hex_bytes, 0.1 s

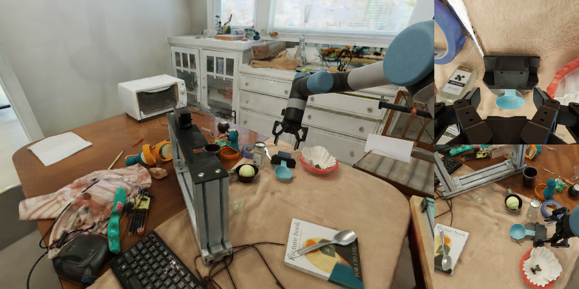R 283 491 801, -25 86 -45, 96 14 -25, 72. Camera 579, -1 51 86, 100 2 0

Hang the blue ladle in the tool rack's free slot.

82480A83D800800800278
